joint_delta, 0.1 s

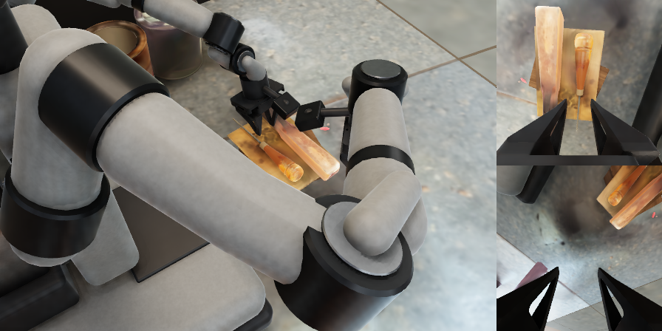R joints -63 60 -67 -116 -21 3 -78, 412 -164 320, 3 -6 -100, 71 70 -2, 61. L joints -40 48 -65 -110 8 48 -40, 399 100 165, 6 -26 -96, -99 -16 -1, 39. Camera -3 -469 947, 32 51 -80, 84 -54 -1

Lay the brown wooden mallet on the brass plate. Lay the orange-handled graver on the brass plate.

R500500500500500500500501 L452558507447535517465501
